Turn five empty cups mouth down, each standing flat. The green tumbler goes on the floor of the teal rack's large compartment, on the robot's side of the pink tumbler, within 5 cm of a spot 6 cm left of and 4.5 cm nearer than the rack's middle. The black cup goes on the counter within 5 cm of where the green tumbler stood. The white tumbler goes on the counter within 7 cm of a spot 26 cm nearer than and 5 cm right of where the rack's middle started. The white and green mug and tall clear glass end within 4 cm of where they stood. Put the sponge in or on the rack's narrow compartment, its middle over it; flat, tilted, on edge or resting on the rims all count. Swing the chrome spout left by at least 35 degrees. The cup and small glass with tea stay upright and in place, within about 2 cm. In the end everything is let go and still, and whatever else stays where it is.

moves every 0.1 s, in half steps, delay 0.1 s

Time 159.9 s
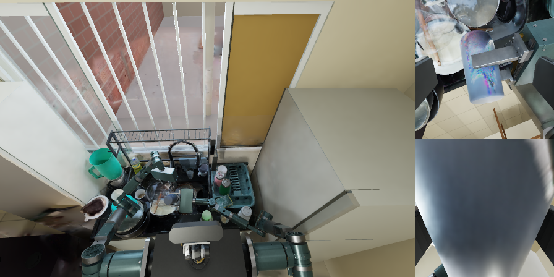C550 R436790360401507510494541409069e583780310 L440767374515598487594482473079e377745337

R500500500403508510490 L498500500514504493500
R500502498403506508490 L500502500514504493500
R500502498405506508490 L500502500514504495500
R502500500448504505490 L498502500508502496500e482502493
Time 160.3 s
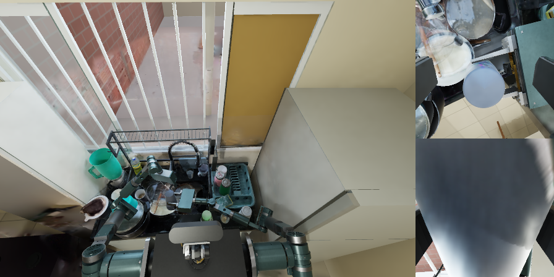C550 R436790360401507510488465407069e585778315 L440767375520598498593480468079e373748334

R500500498492500502490 Le488496499
hold
hold
hold
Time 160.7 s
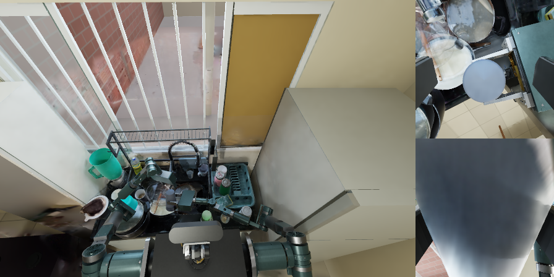C550 R436790361401507511487453413069e586777316 L440767375522598500592480467079e371749333

hold
R500494504 L500510494
R500488508 L501520488
R502486508 L499526486
R502484508 L499526486
R500490506 L501516490
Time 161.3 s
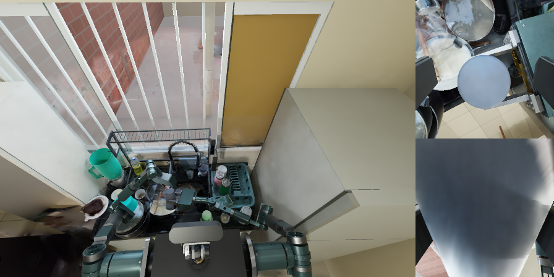C550 R436788362401507510487453413069e586776318 L440771372522598500592480466079e370751331

R500486508 L501516490
R499478512 L501522488
R499476514 L499524486
R500486508 L498516492
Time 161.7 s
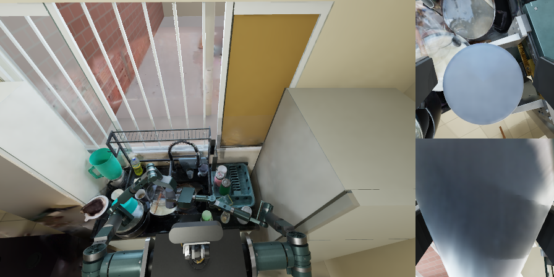C550 R436784364401507510488453413069e586774321 L440775370522598500592480466079e369754329

R500494502 L500508496
R500496502 L500504498
L500502498500500500460
L500500500500500500460
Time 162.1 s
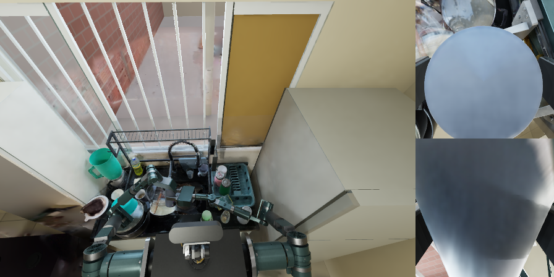C550 R436782365401507510488453413069e587773323 L440777369521598500592480466071e368755327

L500500500500500500460
L500500500500500500460
L500500500500500500460
R500500500500500500514
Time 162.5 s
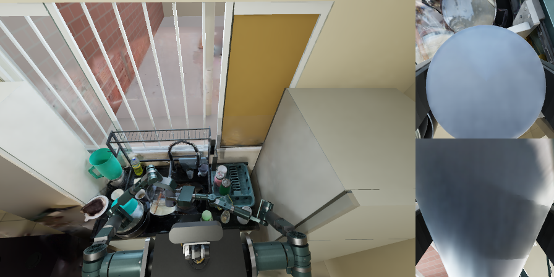C550 R436782365401507510488453413069e587773323 L440777369521598500592480467063e368755327

R500500500500500500512
R500500500500500500507
hold
hold
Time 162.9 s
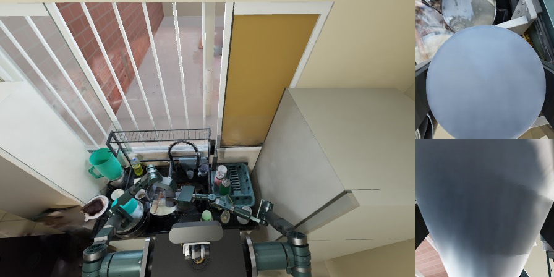C550 R436782365401507510488453413082e587773323 L440777369521598500592480467063e368755327

hold
R510500499 L490500501
R518498499 L482502501
R518500499 L482502501
R516500497 L484502503
R516500499 L484502503
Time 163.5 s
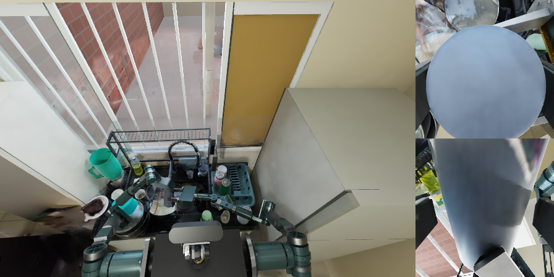C550 R439782365401507510488453412082e590773323 L437777369521598500592480467063e366755326

R514500499 L486500501e482490499
R510500499 L490500501e486490501
R508488498 L490488503
R508478500 L492478502
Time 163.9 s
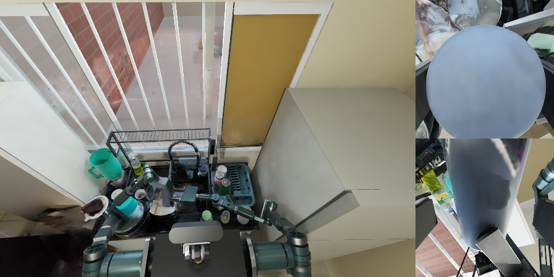C550 R442781364401507510488453413082e593773323 L434777370522598500592480467063e363754326

R508474500 L492474502
R508474500 L492474502
R504486498 L496486502
L498496502
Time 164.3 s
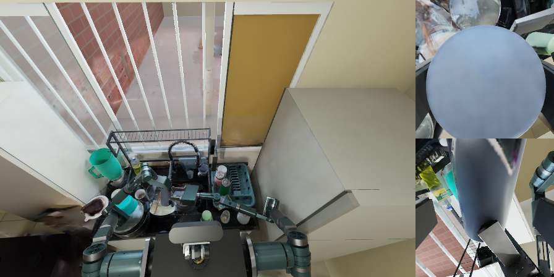C550 R443776364401507510488453413082e596770327 L433773370522598500592480466063e363752327

hold
hold
L474506533506484506490e488494499
L406512601519450515490e460482492
L349508639529430522490e441474484
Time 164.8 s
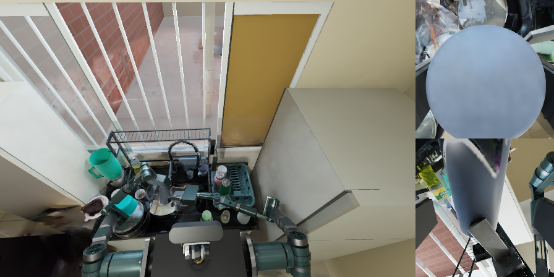C550 R444776364401507510488453413082e596770327 L427773376518598506596484476063e361751327

L368500604525446518490e453476487
L441498541510478509490e478490493
L490500505
hold
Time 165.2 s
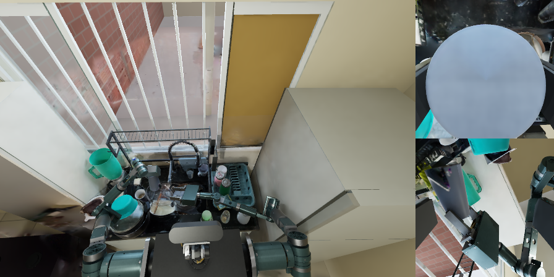C550 R444776364401507510488453413082e596770327 L406774394503597523600496506063e353747325

hold
hold
L485502515504492502490e494500498
L449506555516474507490e486496493
L408508591527456512490e479492491
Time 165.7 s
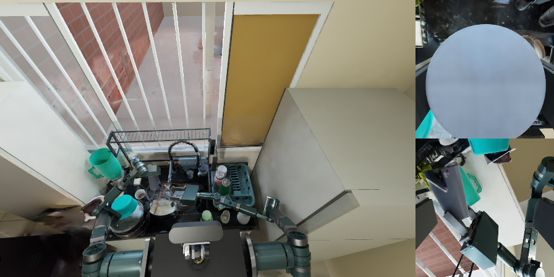C550 R444776364401507510488453413082e596770327 L404774397500597526599497511063e352747325

L384504597533450516490e475490488
L389496583531458516490e477490491
L427494552521474511490e484492493
L473498516508490504490e494498498
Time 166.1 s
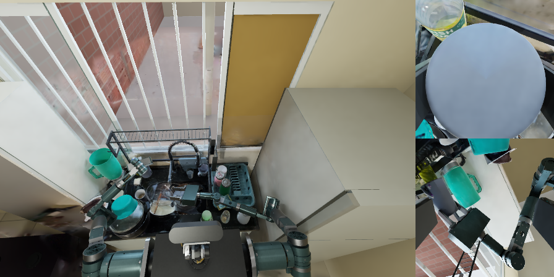C550 R444776364401507510488453413082e596770327 L382773416479587545590500543063e348745323

L496502502
hold
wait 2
L502512506e504504500
L507542524e514512503
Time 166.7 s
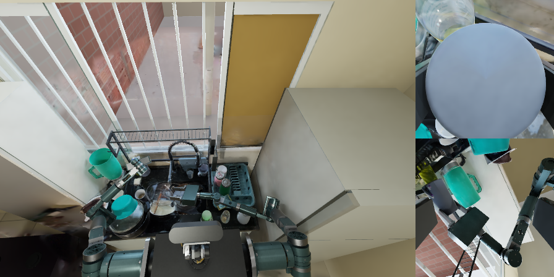C550 R444776364401507510488453413082e596770327 L379774418476586546589501545063e348745323

L509580543500498498490e526522504
L513612551e536530504
L513630549e542532505
L512636541e544532505
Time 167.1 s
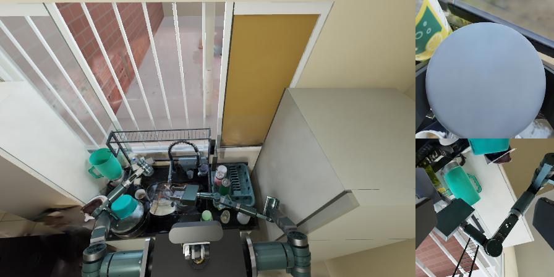C550 R444776364401507510488453413082e596770327 L381792428477585546589499546063e353749323

L510626529e542528503
L509602517498502502490e534522502
L506562506e522514501
L502522500e508504500
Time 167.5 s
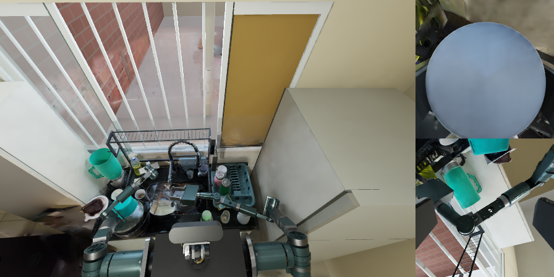C550 R444776364401507510488453413082e596770327 L383817433476586546589501545063e360755324

hold
hold
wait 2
L500512500
L502524500
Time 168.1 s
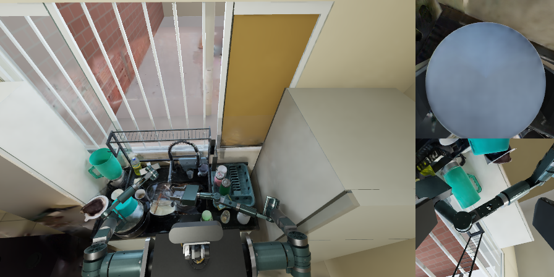C550 R444776364401507510488453413082e596770327 L383819433476586546589501545063e361756324

L500522500
L500514500
L500508500
L500504498
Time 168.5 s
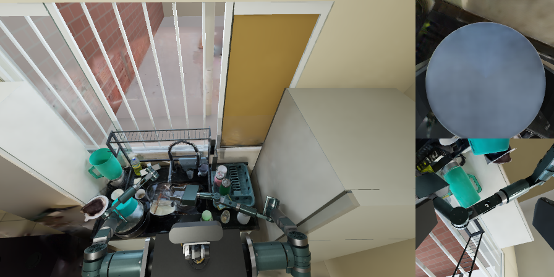C550 R444776364401507510488453413082e596770327 L383822434476586546589501545063e362756324

L500502498500500500514
L500502500500500502513
L500500500500500500507
hold
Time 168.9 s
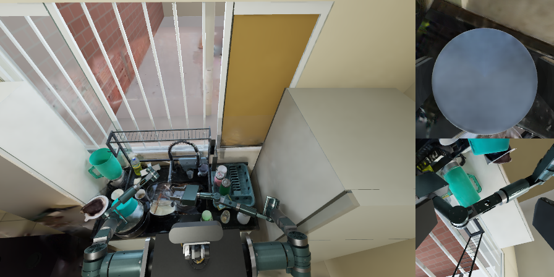C550 R444776364401507510488453413082e596770327 L383823434476586546589501545077e362757323

hold
hold
L500488500
L500476500
L500474500
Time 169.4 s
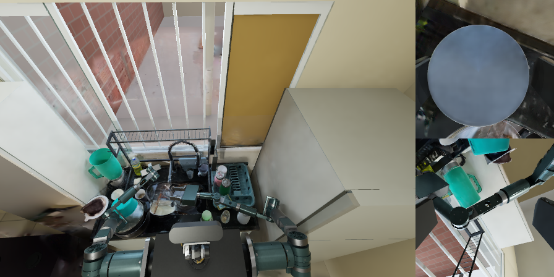C550 R444776364401507510488453413082e596770327 L384821433477586546589500545076e362756324

L500472502
L500480502
L500480502
L500476500
